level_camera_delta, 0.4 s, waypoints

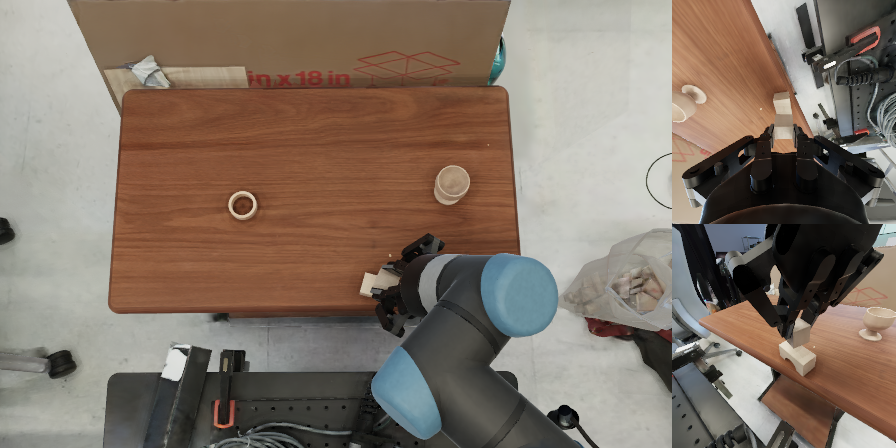R 63 890 135, -37 91 18, -44 0 -90, 26. Camera 972, -1 97 23, 100 1 0

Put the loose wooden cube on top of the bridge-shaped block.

R499511499500500500474
